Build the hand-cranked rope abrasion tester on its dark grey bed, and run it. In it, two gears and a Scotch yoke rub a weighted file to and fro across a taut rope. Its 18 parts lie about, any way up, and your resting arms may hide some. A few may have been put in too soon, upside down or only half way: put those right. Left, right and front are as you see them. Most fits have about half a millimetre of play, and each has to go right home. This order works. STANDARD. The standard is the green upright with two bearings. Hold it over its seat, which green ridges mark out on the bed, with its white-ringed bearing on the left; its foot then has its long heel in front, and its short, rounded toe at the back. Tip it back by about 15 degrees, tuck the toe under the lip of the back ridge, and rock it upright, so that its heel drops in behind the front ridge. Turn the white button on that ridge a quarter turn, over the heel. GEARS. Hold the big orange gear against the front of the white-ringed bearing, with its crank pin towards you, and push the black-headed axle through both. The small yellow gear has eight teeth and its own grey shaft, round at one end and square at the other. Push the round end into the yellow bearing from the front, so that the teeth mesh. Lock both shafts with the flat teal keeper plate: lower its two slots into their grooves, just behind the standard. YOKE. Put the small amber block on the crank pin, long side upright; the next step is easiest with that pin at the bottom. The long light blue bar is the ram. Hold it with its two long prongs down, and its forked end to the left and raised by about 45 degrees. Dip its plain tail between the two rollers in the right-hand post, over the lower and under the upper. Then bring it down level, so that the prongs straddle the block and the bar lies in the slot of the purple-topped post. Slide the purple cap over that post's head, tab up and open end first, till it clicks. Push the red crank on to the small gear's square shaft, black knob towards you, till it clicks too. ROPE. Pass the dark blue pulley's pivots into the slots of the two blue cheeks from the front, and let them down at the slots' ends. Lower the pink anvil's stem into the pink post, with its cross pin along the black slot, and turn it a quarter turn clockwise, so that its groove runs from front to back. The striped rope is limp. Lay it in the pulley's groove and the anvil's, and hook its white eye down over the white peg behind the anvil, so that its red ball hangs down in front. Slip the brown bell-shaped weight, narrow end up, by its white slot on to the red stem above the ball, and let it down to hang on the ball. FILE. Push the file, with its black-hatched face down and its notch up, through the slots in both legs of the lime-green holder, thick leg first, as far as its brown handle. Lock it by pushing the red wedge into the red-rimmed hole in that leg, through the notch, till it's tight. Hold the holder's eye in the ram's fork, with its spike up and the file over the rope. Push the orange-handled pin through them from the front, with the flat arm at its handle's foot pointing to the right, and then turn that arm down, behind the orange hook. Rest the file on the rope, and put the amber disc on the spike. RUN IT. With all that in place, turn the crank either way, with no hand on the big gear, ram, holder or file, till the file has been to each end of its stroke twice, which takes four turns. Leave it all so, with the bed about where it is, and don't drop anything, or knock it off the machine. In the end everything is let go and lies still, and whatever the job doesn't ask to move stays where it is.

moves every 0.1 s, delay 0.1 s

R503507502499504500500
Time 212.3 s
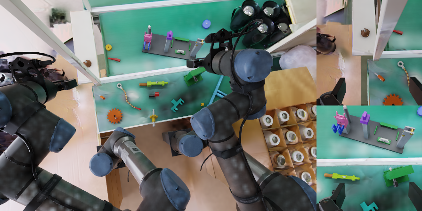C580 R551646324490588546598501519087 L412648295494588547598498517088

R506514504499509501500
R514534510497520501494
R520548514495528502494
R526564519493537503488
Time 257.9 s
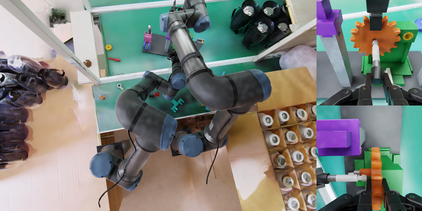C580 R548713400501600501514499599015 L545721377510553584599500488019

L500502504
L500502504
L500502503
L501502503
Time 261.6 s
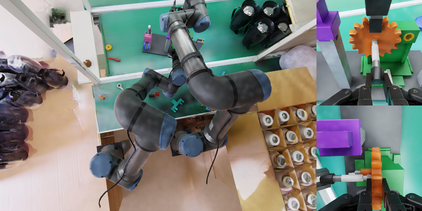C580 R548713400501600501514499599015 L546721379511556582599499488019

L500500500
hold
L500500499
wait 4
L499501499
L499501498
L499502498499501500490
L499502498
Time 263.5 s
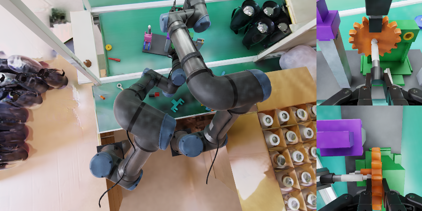C580 R548713400501600501514499599015 L546721379511557582599499487019

L500503503
L500502503
L500500500
hold
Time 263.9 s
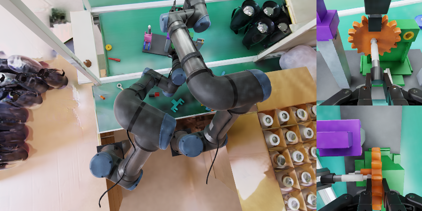C580 R548713400501600501514499599015 L546721380512557581599499486019

L500500499
hold
L500500500
L500500502
L500500503
L500500504
L500500500
hold
L499500499
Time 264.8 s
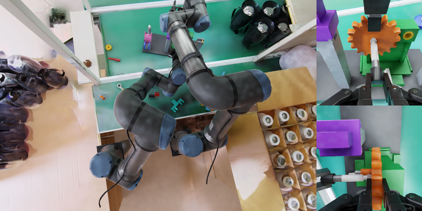C580 R548713400501600501514499599015 L546721379512557581599499486019

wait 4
L500500499499500500490
L500501498498501500490
L499502498
L499503498498501499490
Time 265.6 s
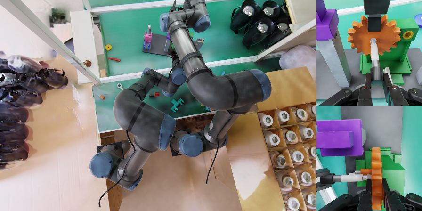C580 R548713400501600501514499599015 L546721379512558580599499486019

L499502498
L500501500
hold
L500501502
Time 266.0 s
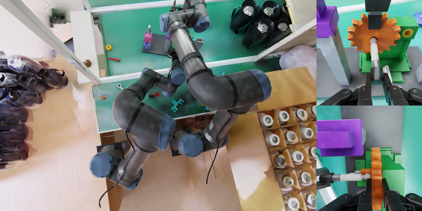C580 R548713400501600501514499599015 L546721379513559580599498486019

L500502502
L500502503
L500502503
L500503503
L500503503
L500503503
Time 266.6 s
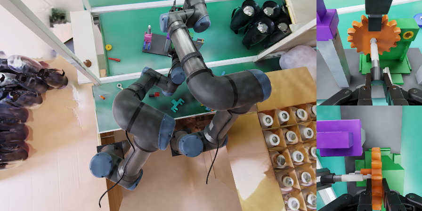C580 R548713400501600501514499599015 L546721380513559580599498486018

L500502503
L500500500
hold
L500500499
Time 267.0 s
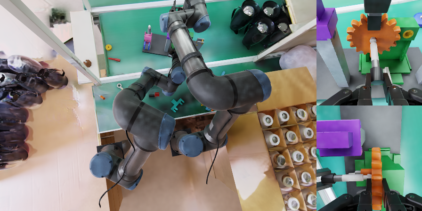C580 R548713400501600501514499599015 L546721380513559580599498486019

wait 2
L500500501
L500500502
L500500503
L500500504501499500490
L500500500500500500490
hold
L500500499
hold
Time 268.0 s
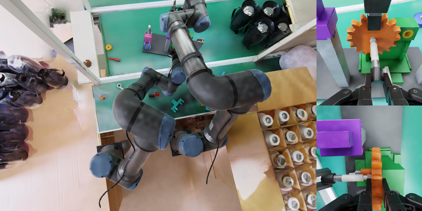C580 R548713400501600501514499599015 L546721379513559580599498486019

hold
L499500499499500500490
L499499499498501500490
L499499499
L499499499497501500490
L498500498497501500490
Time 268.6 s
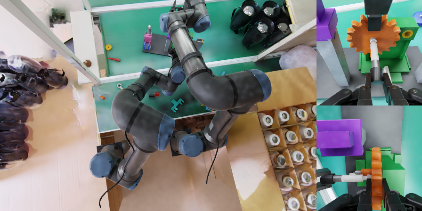C580 R548713400501600501514499599015 L546721379513561578599498485019

L498499498497501500490
L499500500
L500500502
L500501503
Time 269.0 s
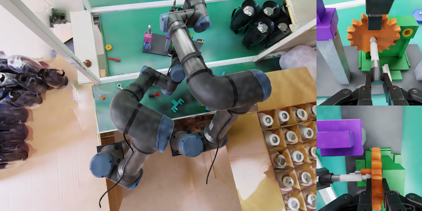C580 R548713400501600501514499599015 L546721379514563577599497484019

L500501503
L500503502
L500503503
L500503503
L500502503
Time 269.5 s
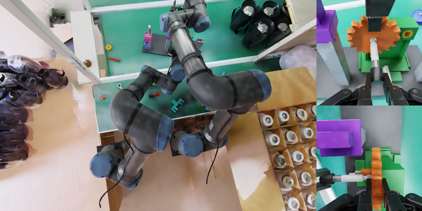C580 R548713400501600501514499599015 L546720380514563577599497484019

L500500500
hold
L500500499
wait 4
R500500500 L500501499
R500500500499499501490 L500501497
R500500501 L500502497499500500490
L500503498
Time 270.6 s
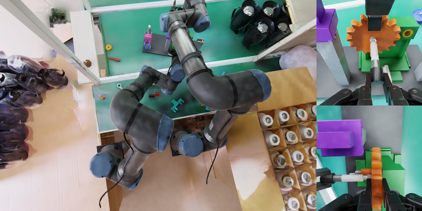C580 R548713400500600500513500599015 L546721379514563577599497484019

R501500502 L500503499
hold
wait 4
R500501501 L500502500499501500490
L501503501498501500490
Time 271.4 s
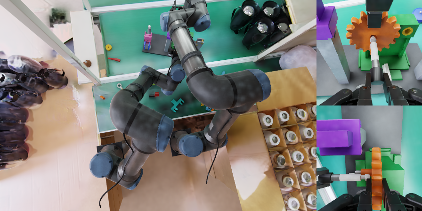C580 R548713400500600500513500599015 L546721379514563576599497484019

L501504501
hold
L500500502
L500500503
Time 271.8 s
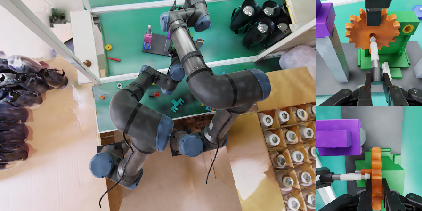C580 R548713400500600500513500599015 L546722379515565575599497483019

L501500503
L501501502
L501500502
L501500502
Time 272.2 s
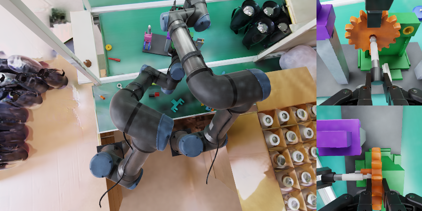C580 R548713400500600500513500599015 L546722380515565575599497483019

L500500502
L500501502
L500501502
hold
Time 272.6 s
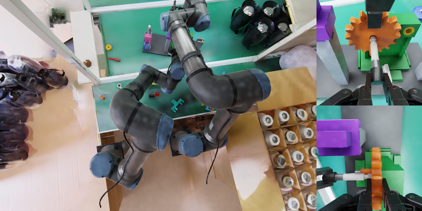C580 R548713400500600500513500599015 L546722380515565575599497483019

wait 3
L500500501
L500500502
L501500503
L501500503
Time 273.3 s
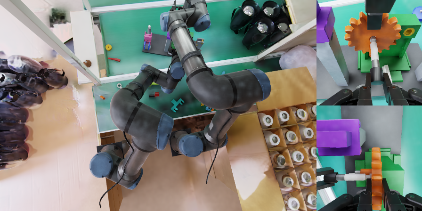C580 R548713400500600500513500599015 L546722381515565575599497483019

L501500503501499500490
L500500502502498500490
L500500502503498500490
L500499502502500500490
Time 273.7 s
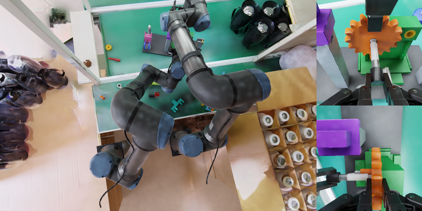C580 R548713400500600500513500599015 L546722382514563576599497485019

L501499503501502500490
L501499503500503500490
L501499503
L501499502499500499490
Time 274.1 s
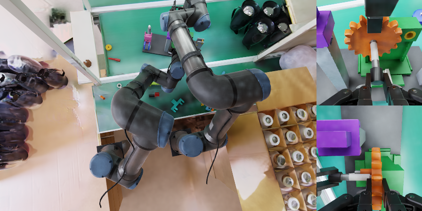C580 R548713400500600500513500599015 L546722383515563576598497482019

L501499502499498499490
L501499503499497500490
L501498503501497500490
L501499503502499500490
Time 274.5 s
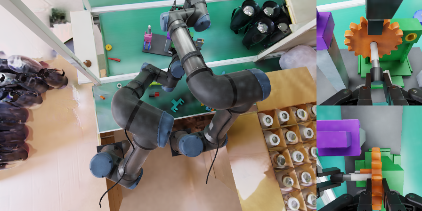C580 R548713400500600500513500599015 L547722384514564576599497485019

L501499502501502500490
L501499502500503500490
L501499502498502500490
L501497502500499500490
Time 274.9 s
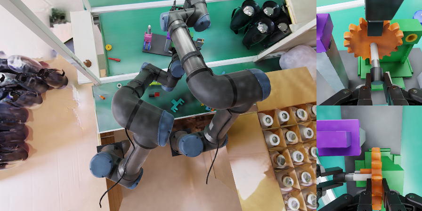C580 R548713400500600500513500599015 L547722385515563576598497483019

L501497501
L500497500
L501498500
L501498500
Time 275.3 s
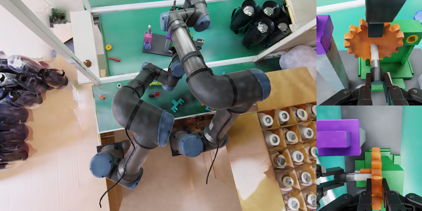C580 R548713400500600500513500599015 L547722385514563576599497484019

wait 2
R500500500500499501518
R500500500500499501518
R500500500500500501518
R499500500500500500511
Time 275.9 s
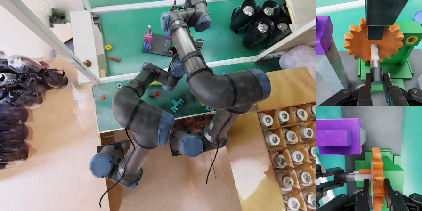C580 R548713400499600500512500599028 L547722385514563576599497484019

hold
hold
hold
hold
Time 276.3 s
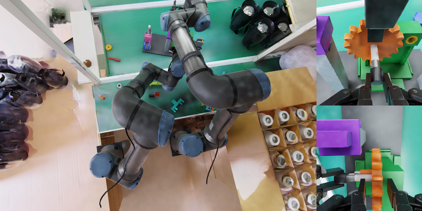C580 R548713400499600500512500599033 L547722385514563576599497484019

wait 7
R500493500
R500486500
R501474500
R501467501
R501470501
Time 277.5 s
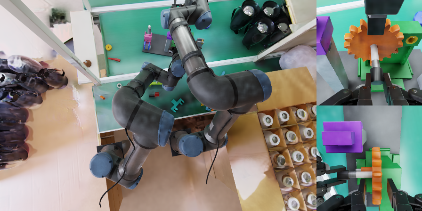C580 R548706400499600500512500599033 L547722385514563576599497484019

R501478501
R500489500
R500494500
hold
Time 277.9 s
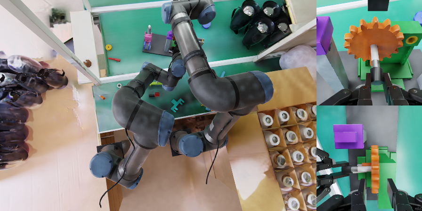C580 R548701400499600500512500599033 L547722385514563576599497484019

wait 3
L500500501
L500500502
L500500503
L500501503
L500502503499499500490
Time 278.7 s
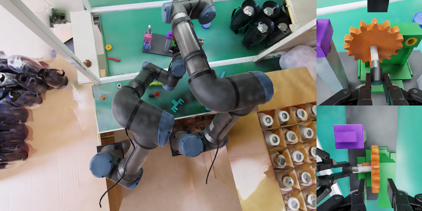C580 R548701400499600500512500599033 L547721386514563577599497484019

L499503504
L499503504499498500490
L499504503
L499504503
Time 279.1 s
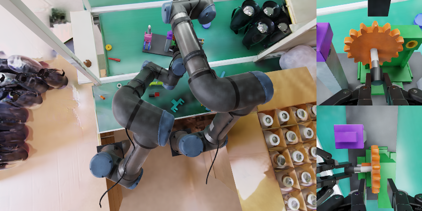C580 R548701400499600500512500599033 L547720387513563576599497486019

L499504503500501500490
L500504503
L499504503
L500500500
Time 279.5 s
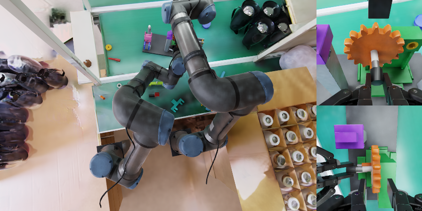C580 R548701400499600500512500599033 L547721388514563577599497485019

L500500500
hold
hold
hold
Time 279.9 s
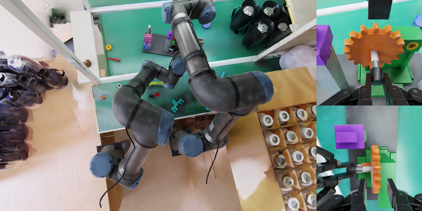C580 R548701400499600500512500599033 L547720388514563576599497485019

hold
L500502500501500500490
L500502501
L499503501502501500490
L499504501
L499504501502501500490
L499504501
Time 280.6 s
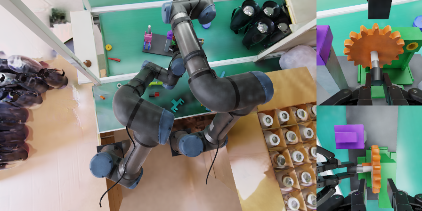C580 R548701400499600500512500599033 L547721388515561578599497484019

L500504502
L500503502
L500503503
L499503502
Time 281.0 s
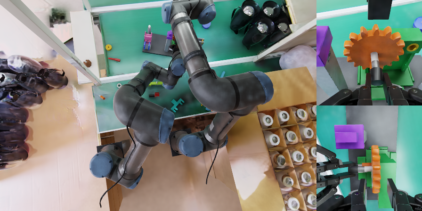C580 R548701400499600500512500599033 L548721389515560578599497484019

L499503503
L500503503
L500503503
L500503503
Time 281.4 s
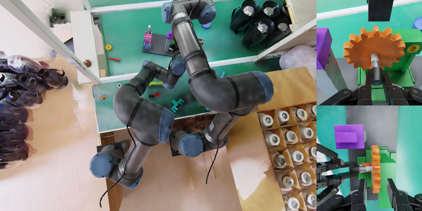C580 R548701400499600500512500599033 L548721390515560578599497484019

L500500500
hold
hold
hold
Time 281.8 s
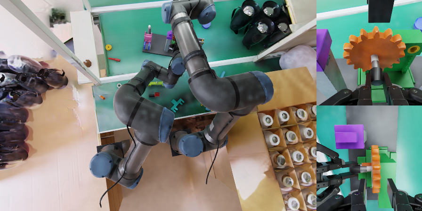C580 R548701400499600500512500599033 L548721390515561578599497484019

hold
L500501500
L500501500501500500490
L500502501
L500503502502500499490
L500503502
L500503502
L500502502
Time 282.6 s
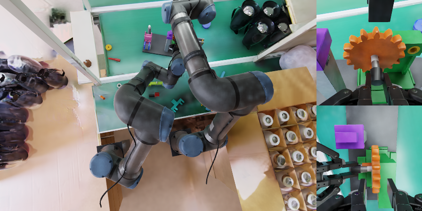C580 R548701400499600500512500599033 L548721390515559579599497484019

L500502503
L500502504
L500503504
L500503504
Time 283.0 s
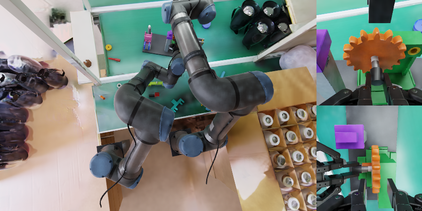C580 R548701400499600500512500599033 L548721391515559579599496484019

L500503503
L500503503
L500503503
L500503504
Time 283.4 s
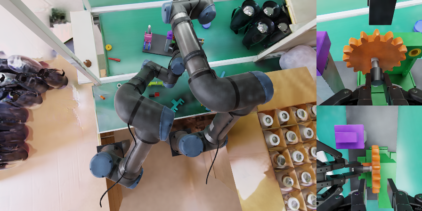C580 R548701400499600500512500599033 L548721392515559579599496484019

L500503504
L500503504
L500502504
L500502504
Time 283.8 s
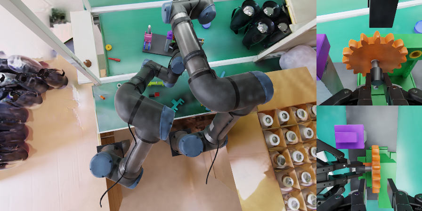C580 R548701400499600500512500599033 L548721393515559579599496484019

L500502504
L500503503
L500502503
L500502503
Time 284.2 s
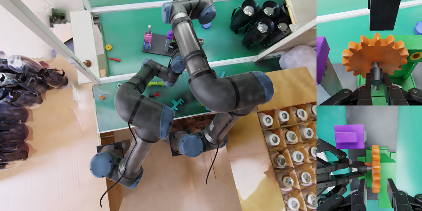C580 R548701400499600500512500599033 L548721394515559579599497484019

L500502504
L500502504
L500502504
L500502504
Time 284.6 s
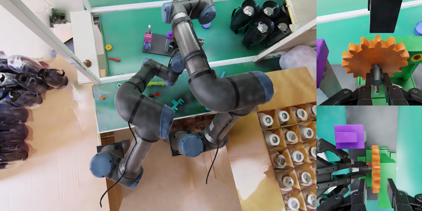C580 R548701400499600500512500599033 L548721395515559579599496484019

L500502504
L500502503
L500502503
L500502503
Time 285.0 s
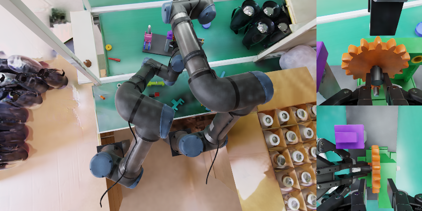C580 R548701400499600500512500599033 L548721396515559579599497484019

L500502504
L500502503
L500502503
L500502502
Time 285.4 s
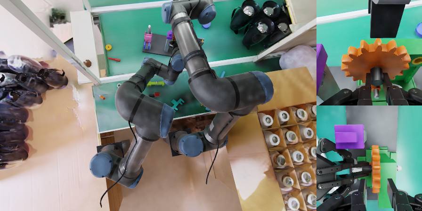C580 R548701400499600500512500599033 L548721396515559579599497484019

L500502502
L500502501
L500502501
L500502501
L500502501
L500502501
L500502501
L500502501500500500514
L500502501500500500508
L500502501500500500508
